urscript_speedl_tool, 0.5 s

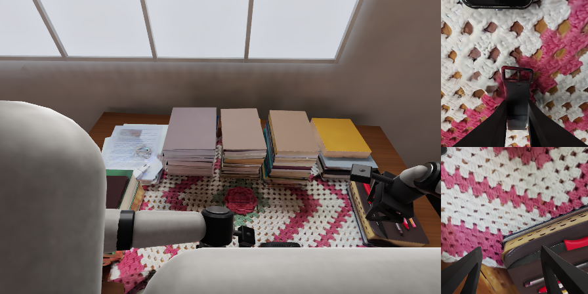R 399 521 281, -15 98 9, 49 0 87, 57. L -24 651 228, -8 100 -2, -2 -2 -100, 19. Base. Camera 672, 0 72 69, 100 0 0

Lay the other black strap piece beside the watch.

speedl(in_tool([0.000, 0.000, 0.000, 0.00, 0.00, 0.00]), a=5) # right
rq_move(89) # right
speedl(in_tool([0.004, -0.007, -0.002, 0.01, 0.01, 0.00]), a=5) # left
rq_move(255) # left
set_base([0.000, 0.000, 0.000])
